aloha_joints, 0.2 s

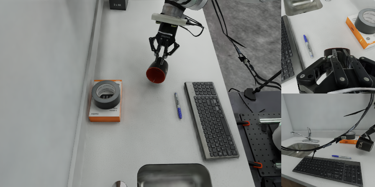R joints -39 26 -6 -94 45 97 53, 553 -290 142, 28 66 -70, 92 -39 1, 16. Camera 665 405 865, -3 -59 -81, -100 5 0
[-0.679, 0.451, -0.100, -1.647, 0.778, 1.697, 0.919, 0.20]

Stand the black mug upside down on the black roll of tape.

[-0.606, 0.284, -0.096, -1.843, 0.743, 1.886, 0.823, 0.00]
